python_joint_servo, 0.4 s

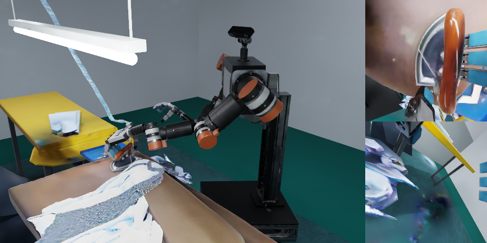R joints 114 -87 20 34 -65 -104 -13, 567 -484 13, 68 15 -72, -18 98 4, 142, tips -102 -34 149, -164 -200 127, -135 -219 125, -105 -237 123. L joints -133 -96 -109 40 -43 -37 -121, 721 221 72, -40 -6 -92, 91 9 -40, 40, tips -101 63 137, -101 118 137, -73 131 134, -44 143 127. Torso joints 511. Base. Head 38 40. Camera 466 1902 854, -2 -94 -34, -100 3 0
right.servo_j([1.995, -1.521, 0.350, 0.599, -1.133, -1.809, -0.229])
right.gripper.move(0.142)
right.move_thumb(-0.102, -0.034, 0.149)
right.move_index(-0.164, -0.200, 0.127)
right.move_middle(-0.135, -0.219, 0.125)
right.move_ring(-0.105, -0.237, 0.123)
left.servo_j([-2.316, -1.679, -1.907, 0.694, -0.748, -0.653, -2.103])
left.gripper.move(0.040)
left.move_thumb(-0.101, 0.063, 0.137)
left.move_index(-0.101, 0.118, 0.137)
left.move_middle(-0.073, 0.131, 0.134)
left.move_ring(-0.044, 0.143, 0.127)
torso.move(0.511)
base.move(0.000, 0.000, 0.000)
head.move(0.662, 0.697)

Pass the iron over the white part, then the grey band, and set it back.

right.servo_j([1.995, -1.521, 0.350, 0.602, -1.132, -1.809, -0.232])
left.servo_j([-2.236, -1.679, -1.887, 0.863, -0.706, -0.725, -2.194])
left.gripper.move(0.038)
left.move_thumb(-0.101, 0.065, 0.136)
left.move_index(-0.098, 0.113, 0.134)
left.move_middle(-0.070, 0.126, 0.131)
left.move_ring(-0.042, 0.138, 0.125)
